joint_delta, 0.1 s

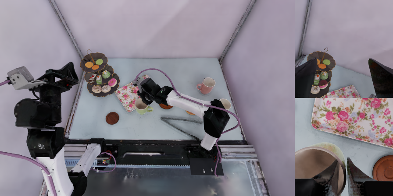R joints 53 100 80 -28 2 3, 283 52 148, 45 51 -74, 75 -66 0, 9. L joints 0 42 92 -35 -11 -19, 177 332 553, 95 19 26, 8 -92 37, 83. Camera -176 9 951, 51 2 -86, 1 -100 -2

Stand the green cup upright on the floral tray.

R489568615490485484491 L486504495494493501501
